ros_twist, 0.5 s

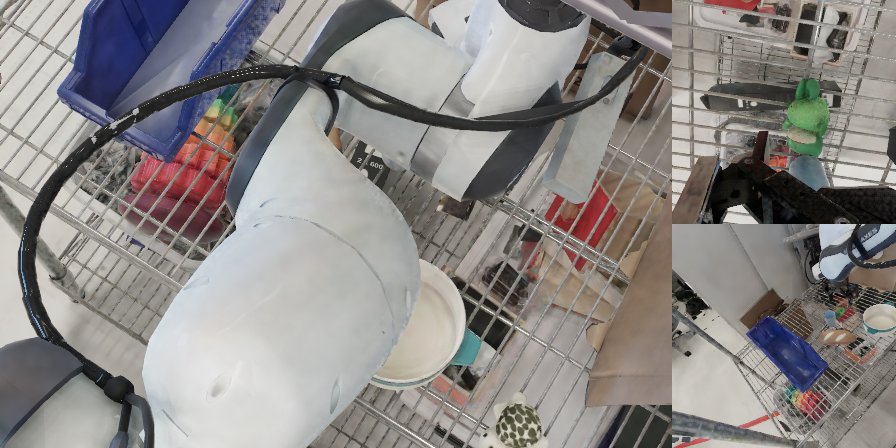R 772 -6 67, 2 5 -100, -97 -23 -3, 88. Camera 347 -145 1075, 27 20 -94, 58 -81 0

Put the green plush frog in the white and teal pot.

twist: {linear: {x: 0.003, y: 0.003, z: -0.054}, angular: {x: -0.01, y: -0.01, z: 0.00}}
gripper: {position: 0.088}
